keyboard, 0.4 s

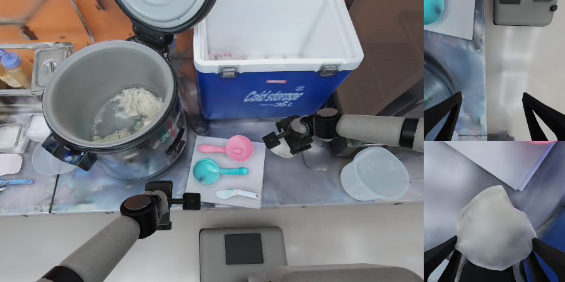R 268 778 334, 0 100 1, -38 -1 92, 74. L -133 719 102, -1 100 0, 4 0 -100, 78. Camera 900, 1 92 40, 100 -1 0

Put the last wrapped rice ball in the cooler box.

R> a1 r17 w2 i1 x2
